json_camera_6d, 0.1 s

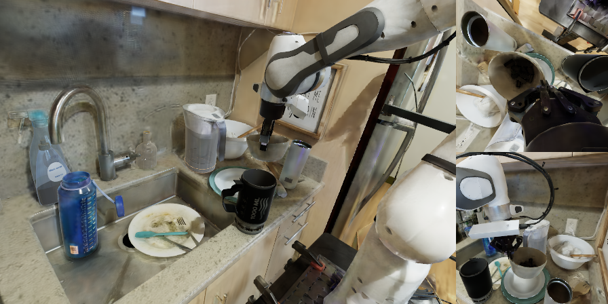R 121 -18 818, -10 84 53, -31 48 -82, 5. Camera 687, 13 -90 -42
{"arm": {"position": [0.121, -0.018, 0.818], "rotation": [0.944, 0.250, -0.214, -0.313, 0.481, -0.819], "gripper": 0.005}}

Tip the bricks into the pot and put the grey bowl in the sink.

{"arm": {"position": [0.140, -0.034, 0.782], "rotation": [0.962, 0.222, -0.157, -0.252, 0.516, -0.819], "gripper": 0.000}}
